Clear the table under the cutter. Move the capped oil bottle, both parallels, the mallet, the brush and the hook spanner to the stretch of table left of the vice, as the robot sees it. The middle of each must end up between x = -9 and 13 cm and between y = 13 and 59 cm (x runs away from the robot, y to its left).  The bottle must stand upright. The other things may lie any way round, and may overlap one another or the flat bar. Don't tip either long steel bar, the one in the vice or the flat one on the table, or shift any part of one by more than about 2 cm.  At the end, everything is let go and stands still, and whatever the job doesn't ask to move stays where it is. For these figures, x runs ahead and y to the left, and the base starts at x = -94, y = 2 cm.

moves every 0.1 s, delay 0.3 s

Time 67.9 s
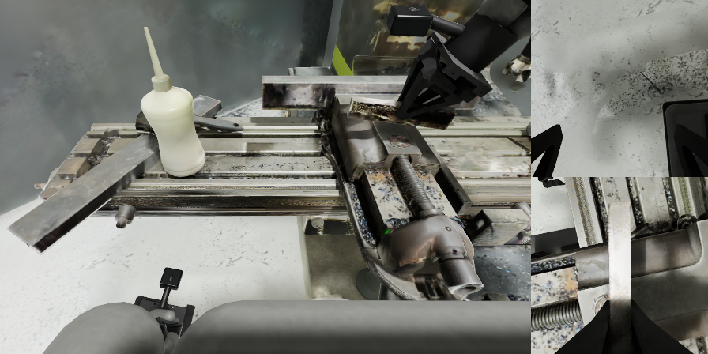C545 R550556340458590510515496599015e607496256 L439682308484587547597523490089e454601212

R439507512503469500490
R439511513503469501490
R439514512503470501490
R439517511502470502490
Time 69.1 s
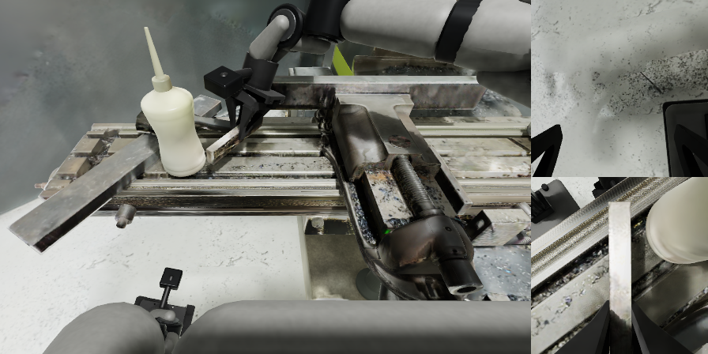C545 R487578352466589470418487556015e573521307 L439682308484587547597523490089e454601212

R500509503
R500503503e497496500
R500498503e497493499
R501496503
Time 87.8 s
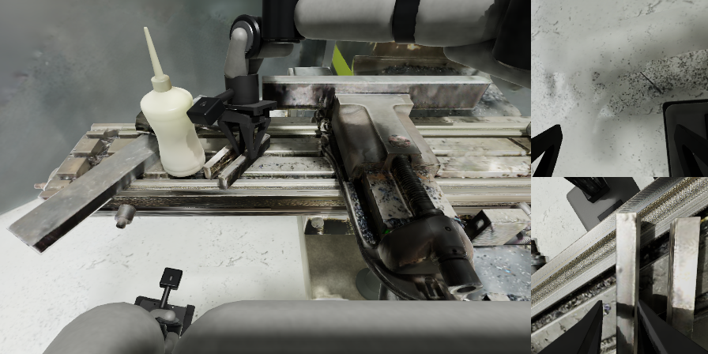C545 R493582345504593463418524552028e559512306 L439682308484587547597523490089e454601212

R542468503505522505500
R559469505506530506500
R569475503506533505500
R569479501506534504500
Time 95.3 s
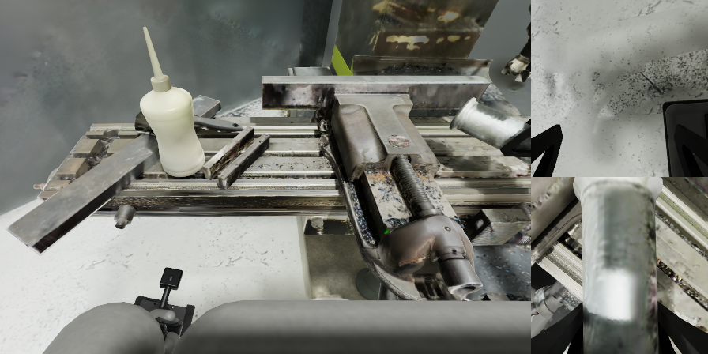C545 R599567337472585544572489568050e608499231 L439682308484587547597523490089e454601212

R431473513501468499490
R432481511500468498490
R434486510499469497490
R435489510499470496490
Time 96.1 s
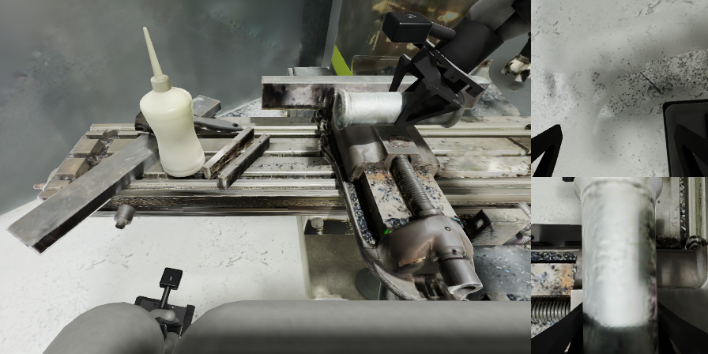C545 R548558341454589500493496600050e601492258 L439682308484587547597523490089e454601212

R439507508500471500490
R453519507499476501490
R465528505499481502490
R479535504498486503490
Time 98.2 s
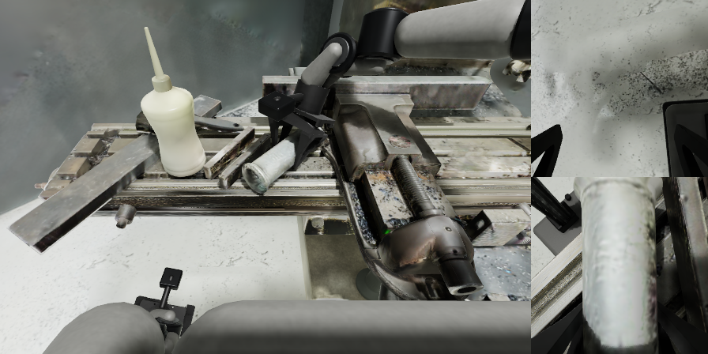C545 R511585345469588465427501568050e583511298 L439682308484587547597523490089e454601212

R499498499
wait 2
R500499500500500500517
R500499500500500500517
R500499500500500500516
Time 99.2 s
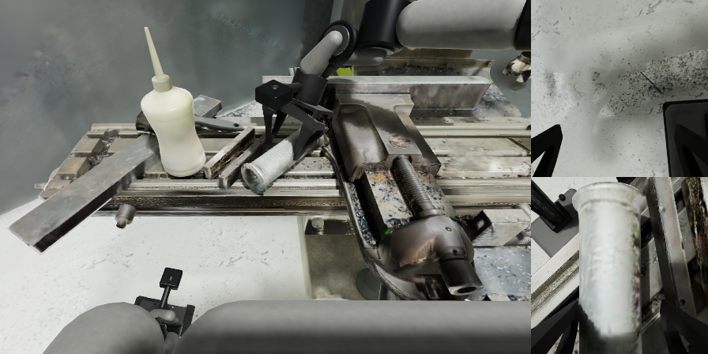C545 R509581346466588467427498568065e583510298 L439682308484587547597523490089e454601212

R503495501
R504487503
R505478506
R506469511500500500500
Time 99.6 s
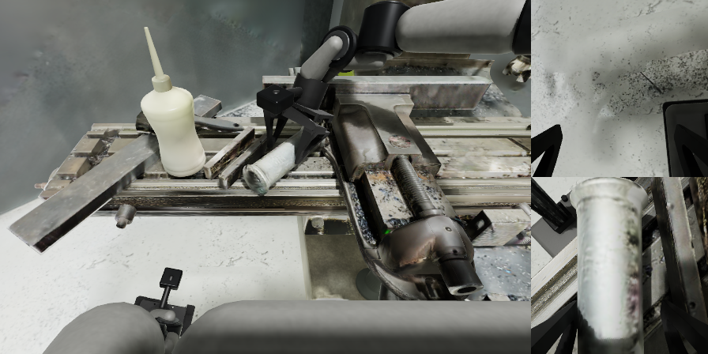C545 R510583346467588466427499568065e583511298 L439682308484587547597523490089e454601212

R515465511500503500500
R523468506500506500500
R539467501500512500500
R549462497500517501500
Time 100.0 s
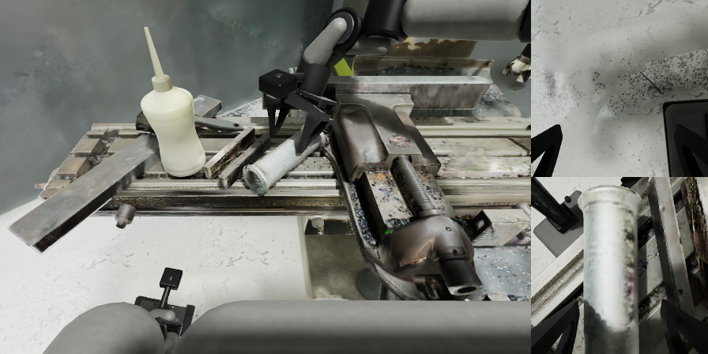C545 R511576347467588465427500568065e584509296 L439682308484587547597523490089e454601212

R561467496499521501500
R567474497499524501500
R569485496499526501500
R569490495499527502500
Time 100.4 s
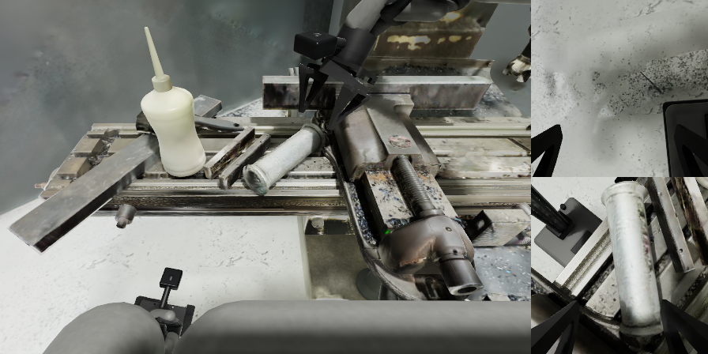C545 R526563348460587471440499580065e592502286 L439682308484587547597523490089e454601212

R568494495499527502500
R568499496500527503500
R566506495500527503494
R567511494500526503494
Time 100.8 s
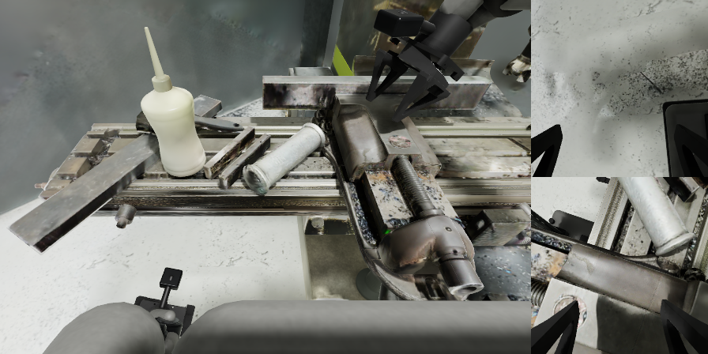C545 R552558347451586485471500596065e602498269 L439682308484587547597523490089e454601212

R566513494500526503492
R566513495501526503500
R569515495500527502494
R569516494500527503500
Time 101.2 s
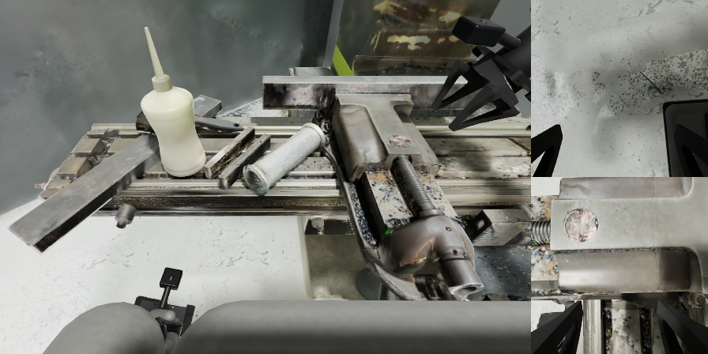C545 R578561345446584504506499600059e608498255 L439682308484587547597523490089e454601212

R568514495501527503494
R569515494500527503500
R569515494500527503495
R569515495501527502500
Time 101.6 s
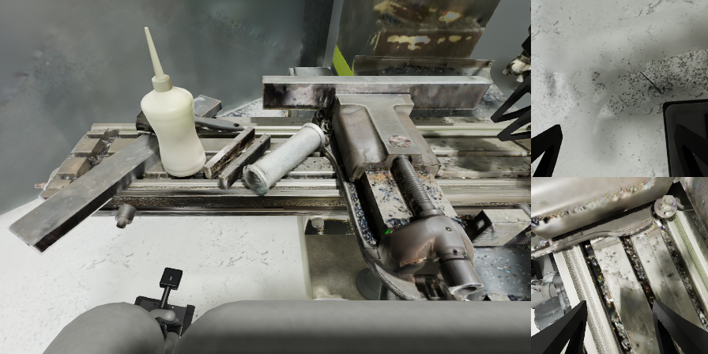C545 R603567345448582525540498591052e611501247 L439682308484587547597523490089e454601212

R568514495501526502500
R568513495501526502500
R567511497501526502500
R566512497501526502500
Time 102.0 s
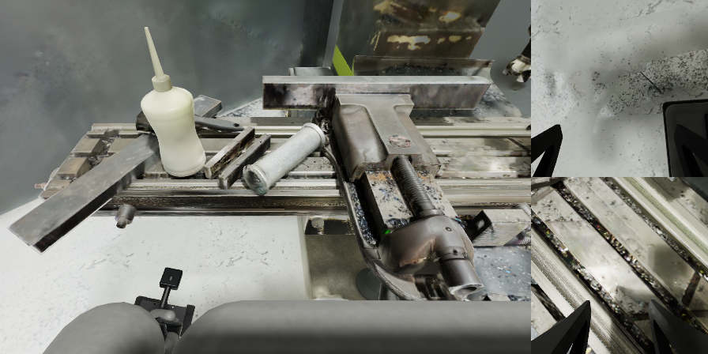C545 R630573343458579544571499571046e612503246 L439682308484587547597523490089e454601212

R555512497501521502500
R540511499501516501500
R525507501501510501500
R517503501501507501500
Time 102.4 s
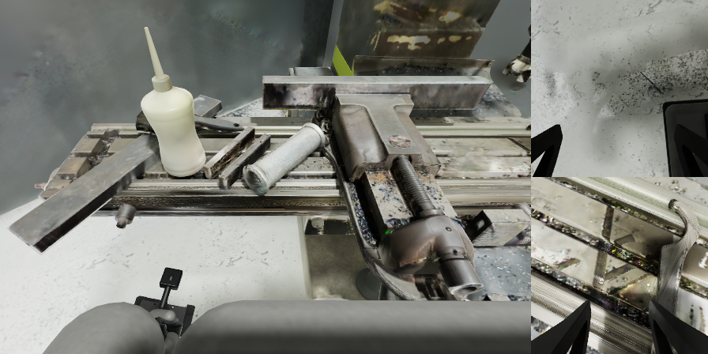C545 R658577342474577558591499541046e614506250 L439682308484587547597523490089e454601212

R508501501500504501500
R502499501
R499498502
R500497502
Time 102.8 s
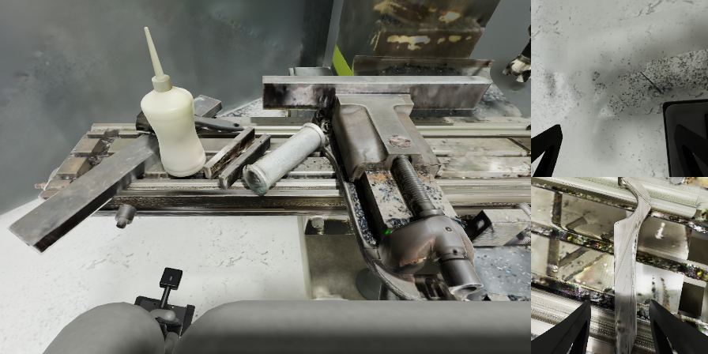C545 R668580341482576562596500529046e615509254 L439682308484587547597523490089e454601212

R500497502
R500497502
R500497502
R500498501
R500498500
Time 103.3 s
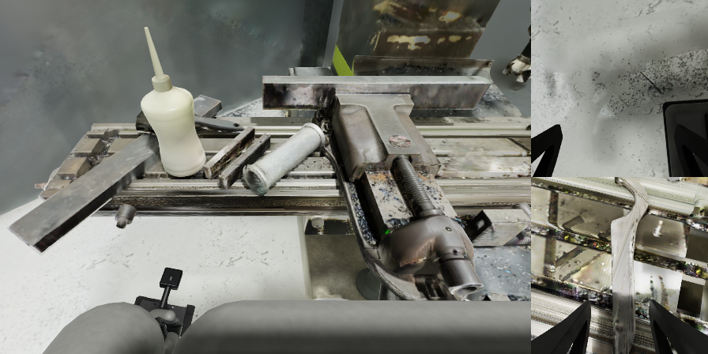C545 R668580342482576562596500528046e615509254 L439682308484587547597523490089e454601212

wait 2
R500501502
R500503503
R500504504
R499505504
R499505505500499499500
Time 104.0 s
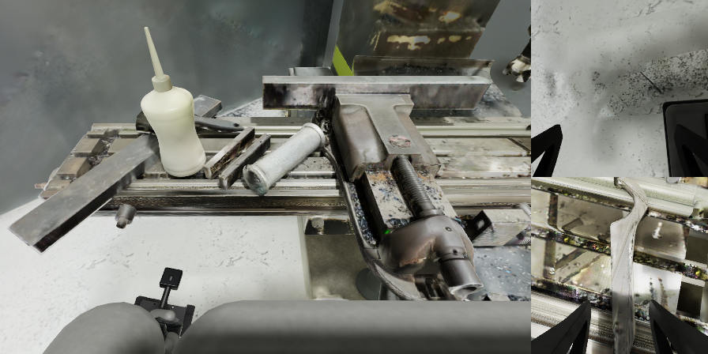C545 R668580342482576562596500527046e615509255 L439682308484587547597523490089e454601212

R499503505
R498503505
R499504506
R499504505
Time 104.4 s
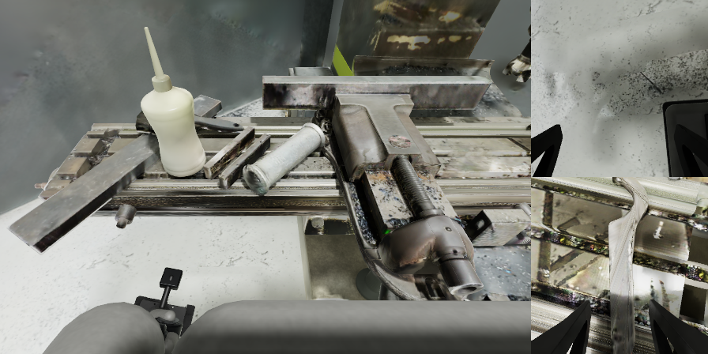C545 R668583343482576562596501527046e615510257 L439682308484587547597523490089e454601212

R498504505
R498504505
R499503505
R499504505
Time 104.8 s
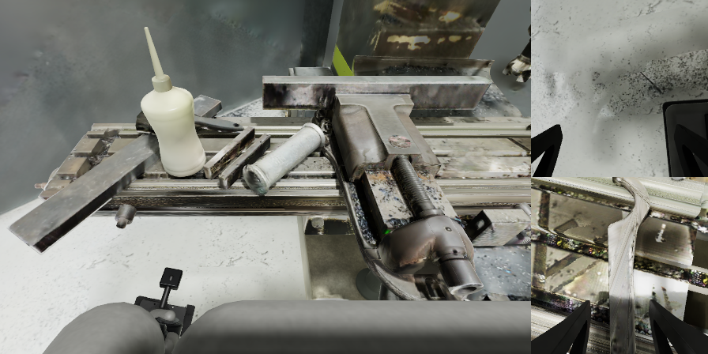C545 R667584345482577562596500528046e615511258 L439682308484587547597523490089e454601212

R499504506
R499503504
R498504504
R498504505
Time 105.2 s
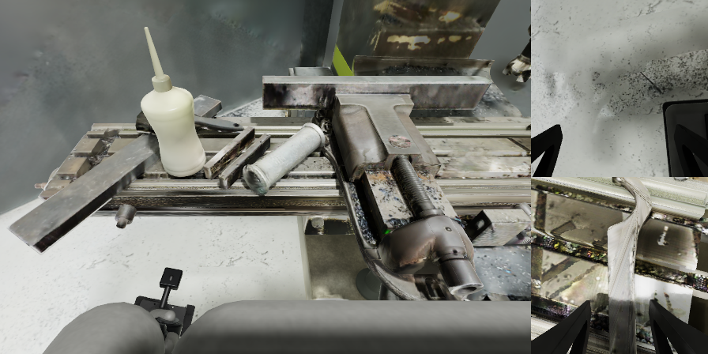C545 R667586347482577562596500528046e615512260 L439682308484587547597523490089e454601212

R498503505
R498502503
R500502502
R501503501
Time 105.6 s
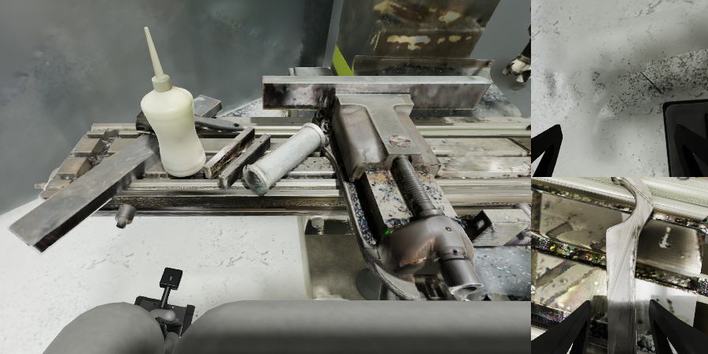C545 R667588348482577562596500528046e615513261 L439682308484587547597523490089e454601212

R500504501
R500503501
R499505500
R500500500
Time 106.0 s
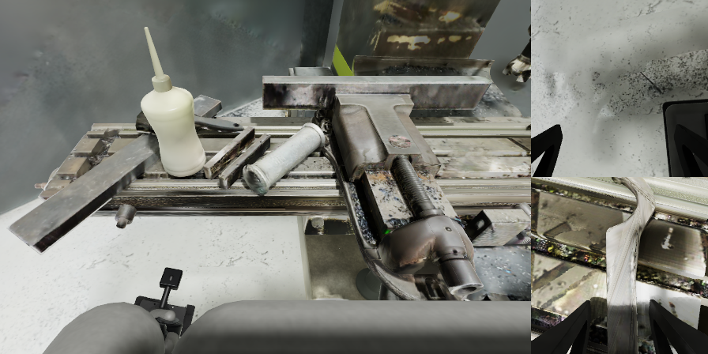C545 R667589348482577562596500528046e615514262 L439682308484587547597523490089e454601212

hold
hold
hold
hold
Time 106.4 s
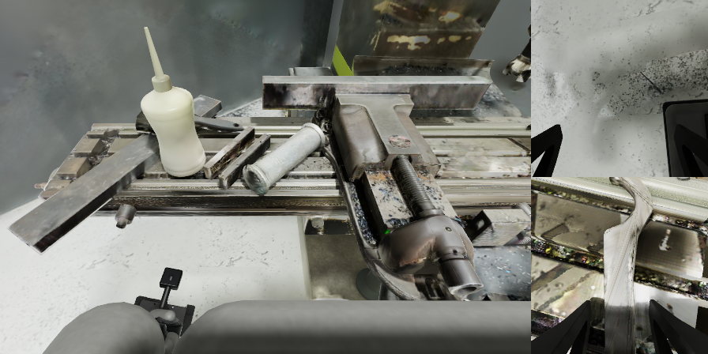C545 R667589349482576563596500527046e615514262 L439682308484587547597523490089e454601212

hold
R500499500501500500460
R500499500501500500460
R500500499500500500468
R500500499499500500478
R500500499500500500478
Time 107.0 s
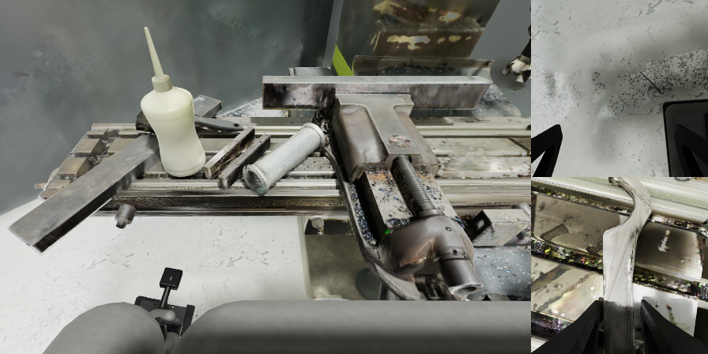C545 R667589349482576563596499528028e615514262 L439682308484587547597523490089e454601212

R500499500500500500478
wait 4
R501491500
R502483501
R493477497500499500490
R484473493501497500490
R470462488503493500490
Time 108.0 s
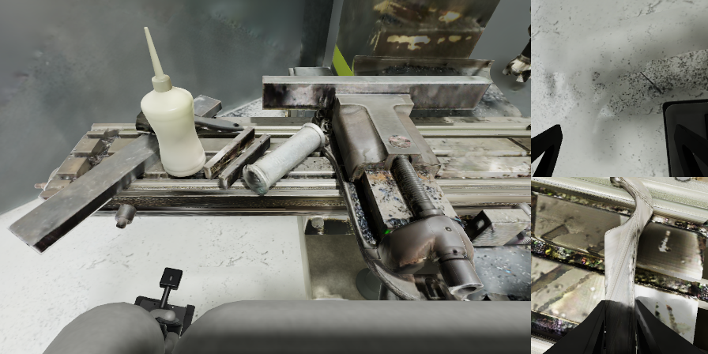C545 R667589349482576562596500528023e615514261 L439682308484587547597523490089e454601212

R465454482503491499490
R456450482504489498490
R450453483505489499490
R442463487504487500490
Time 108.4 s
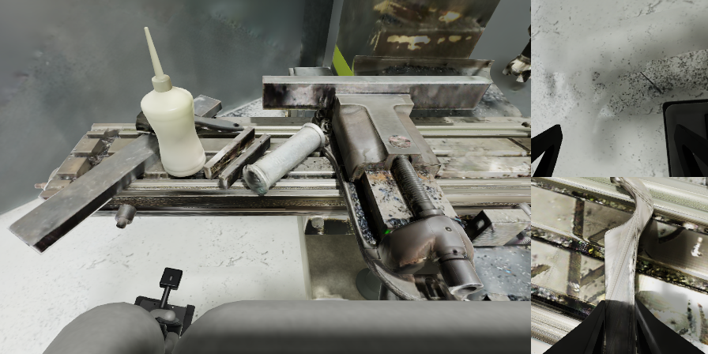C545 R657582344476577559594503535023e614508253 L439682308484587547597523490089e454601212

R440471488504487500490
R438477491504487500490
R436480493504487500490
R437482497504487500490
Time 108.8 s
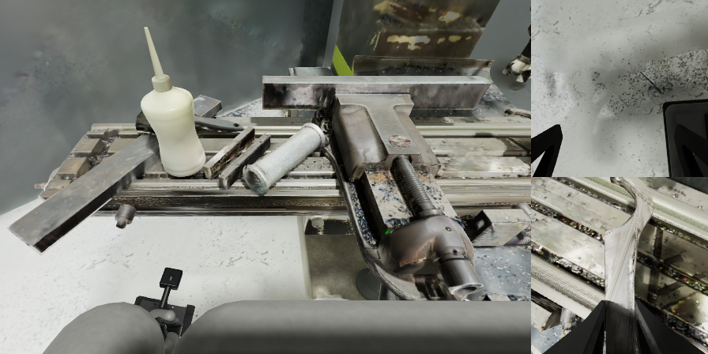C545 R635569337467576556587501550023e612502235 L439682308484587547597523490089e454601212

R436481501504488500490
R436482506504488500490
R435482509504488500490
R435483515503489500490
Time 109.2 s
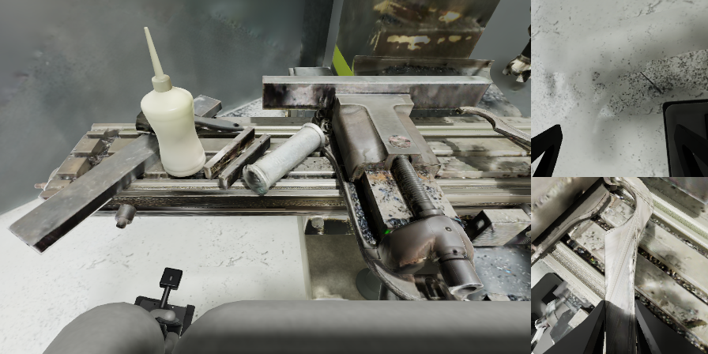C545 R609565334455574550576501565023e610502227 L439682308484587547597523490089e454601212

R432483519503489500490
R432482521503488500490
R432483519503488501490
R431486518502488501490
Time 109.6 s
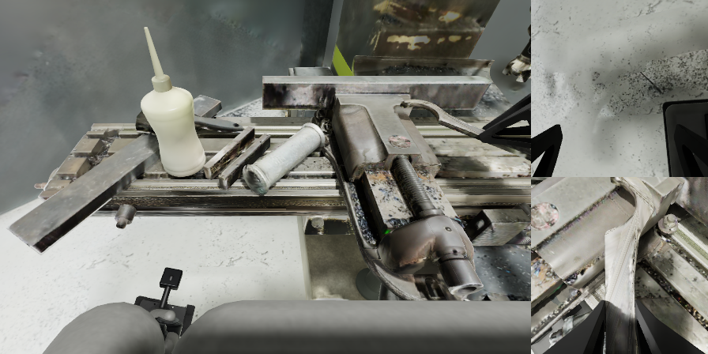C545 R584562337448573545565500576023e609501230 L439682308484587547597523490089e454601212

R431489517501488500490
R431491516501488500490
R431490515501488500490e493498548
R432491516501489500490e490501551
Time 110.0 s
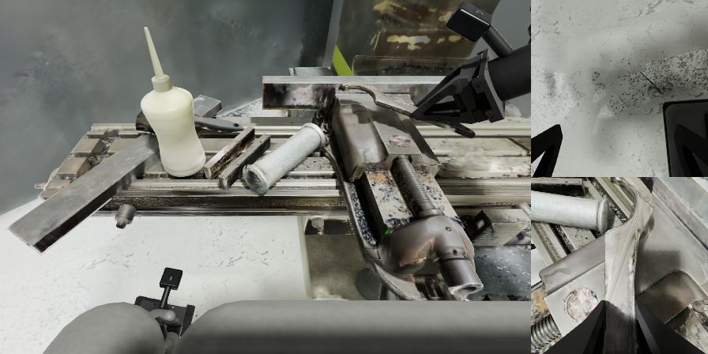C545 R559557345441571538553498585023e609498244 L439682308484587547597523490089e454601212

R432494516501489500490
R431499514499489500490
R434493520500490499490
R433492520500490499490
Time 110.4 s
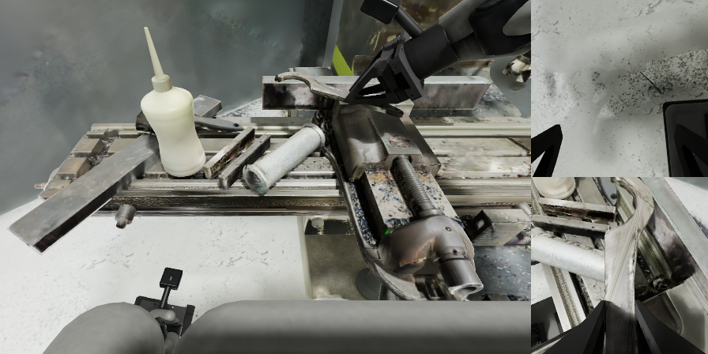C545 R532555351436571529539497592023e605497263 L439682308484587547597523490089e454601212

R430492518500489499490
R430497518499489498490
R430501518499488498490
R432508519500487498490
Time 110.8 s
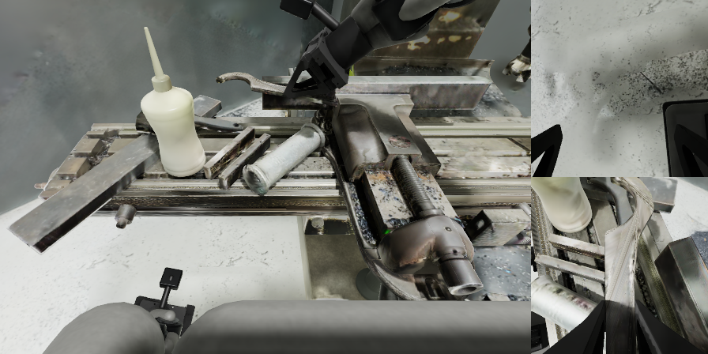C545 R508556358434573519527499596023e593499283 L439682308484587547597523490089e454601212

R434514519500487498490
R438521519500487499490
R440524518500486500490
R450522514500487500490
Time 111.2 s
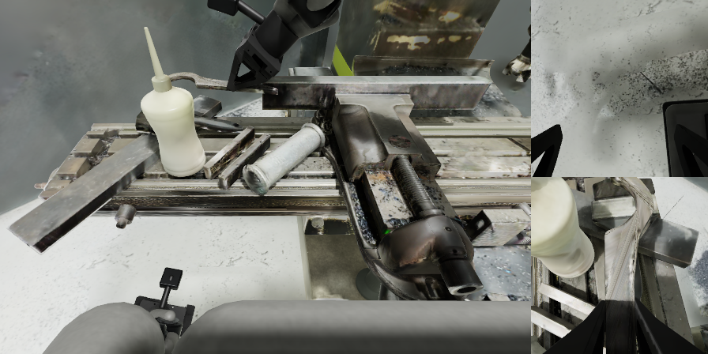C545 R483559367435575508512500599023e573505299 L439682308484587547597523490089e454601212

R457517510500489500490
R473513504500494500490
R484511499501497501490
R494510498
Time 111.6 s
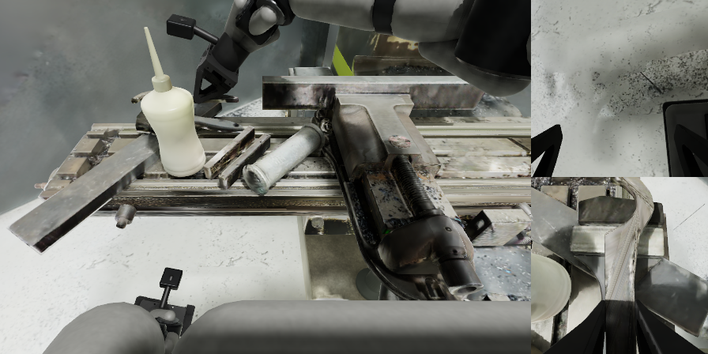C545 R464571375436577497496501600023e551515307 L439682308484587547597523490089e454601212

R498508501
R499502501
R499498501
R499496501
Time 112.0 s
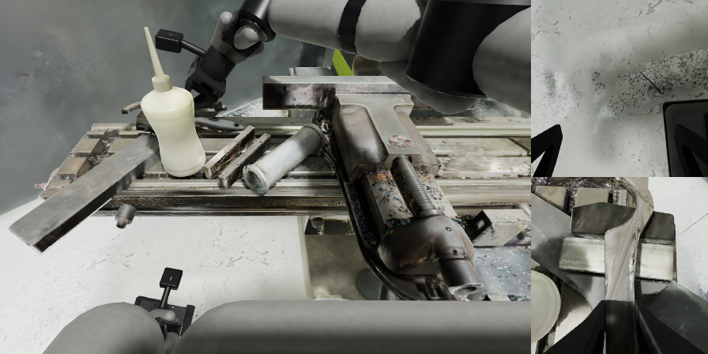C545 R459576375435576494492501600023e544519308 L439682308484587547597523490089e454601212

R500496502
R499496501
R499497501
R500498501
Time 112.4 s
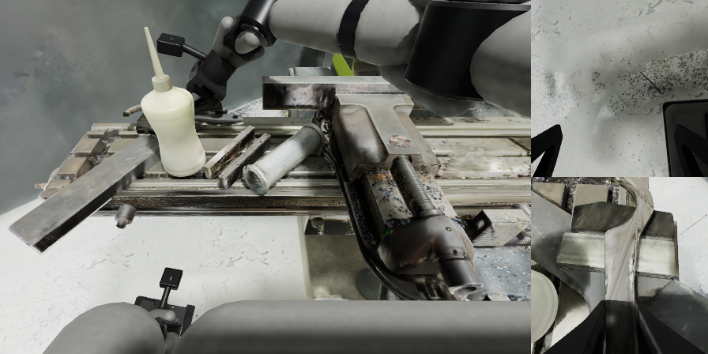C545 R459577375435576494492501600023e544520309 L439682308484587547597523490089e454601212

R499497500
R500498500
R500498500
R500498500
R500498500
R500498500
R500498501
R500498501
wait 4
R501499500500500500514
R500499500500500500514
R500498500499500500513
hold
hold
hold
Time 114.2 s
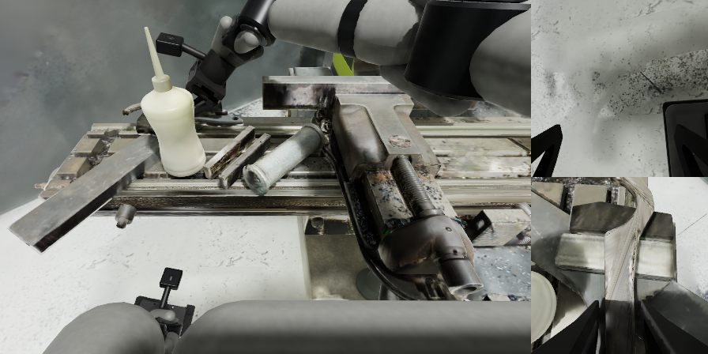C545 R459577376435576495492500600034e544520308 L439682308484587547597523490089e454601212

hold
R504493500
R508487500
R516475503
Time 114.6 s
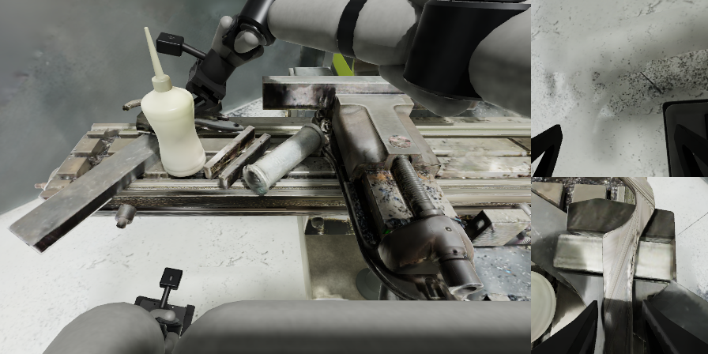C545 R459577376435576495492500600035e544519308 L439682308484587547597523490089e454601212

R523468506
R522462498
R519460489501502500500
R514459482
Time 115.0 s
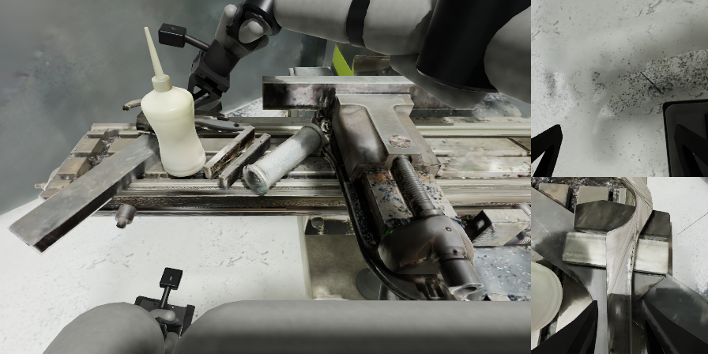C545 R462571376436577494491500600035e547516308 L439682308484587547597523490089e454601212

R514461484
R513472491
R509482495499501500500
R505492497
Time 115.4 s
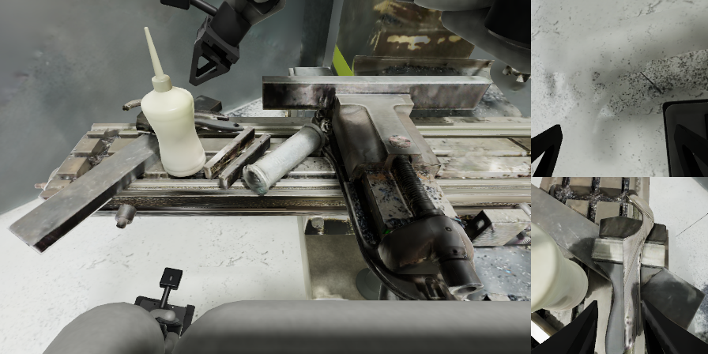C545 R468556371435576495491499600035e555508305 L439682308484587547597523490089e454601212

R502498498
R501499498
R501499498
R501499498
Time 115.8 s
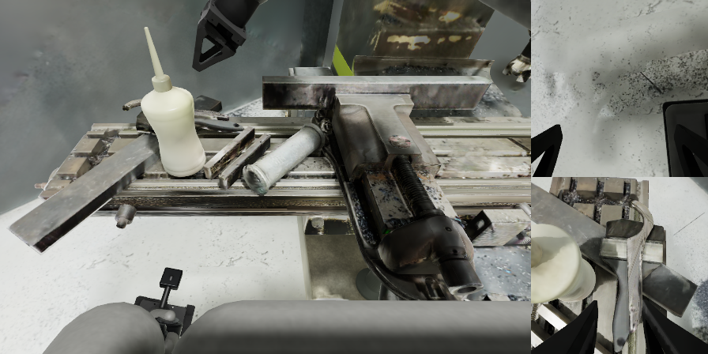C545 R470550369436577496492499600035e558503302 L439682308484587547597523490089e454601212

R501499498
hold
hold
hold
hold
